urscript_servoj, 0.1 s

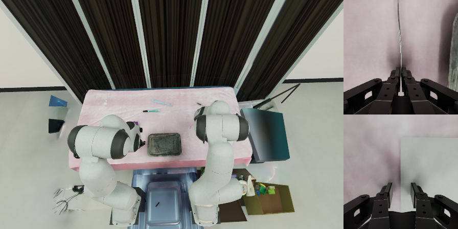R joints 7 26 -16 -132 17 156 -39, 509 -351 21, 0 0 -100, -49 -87 0, 28. L joints -19 10 9 -162 -11 171 -43, 353 208 20, -1 0 -100, -1 -100 0, 3. Camera -106 -43 1213, 53 0 -85, -1 -100 0
servoj([0.1175, 0.4546, -0.2730, -2.3067, 0.2962, 2.7308, -0.6842]) # right
rq_move(172) # right
servoj([-0.3263, 0.1781, 0.1575, -2.8236, -0.1983, 2.9817, -0.7492]) # left
rq_move(247) # left

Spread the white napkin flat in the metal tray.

servoj([0.1158, 0.4650, -0.2707, -2.3038, 0.2967, 2.7345, -0.6881]) # right
servoj([-0.3200, 0.1864, 0.1511, -2.8187, -0.2013, 2.9927, -0.7376]) # left
rq_move(255) # left
